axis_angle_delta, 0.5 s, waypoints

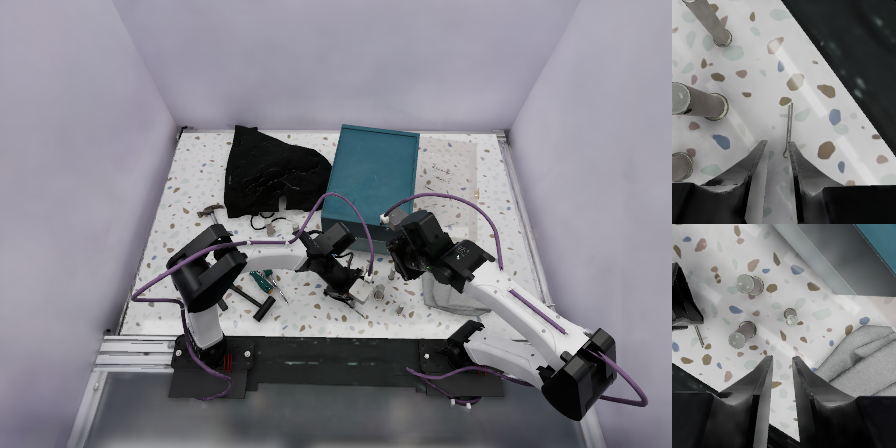R 190 -153 140, 47 36 -81, 61 -80 0, 17. L 130 -48 35, -43 -64 -63, -82 57 -1, 14. Camera -184 -15 979, 50 2 -87, 2 -100 -1

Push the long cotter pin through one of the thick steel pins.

right gripper: 1.8
left position: -1.2 -0.3 -0.6; rotation: -0.08 0.31 -0.95 4.9; gripper: 1.3
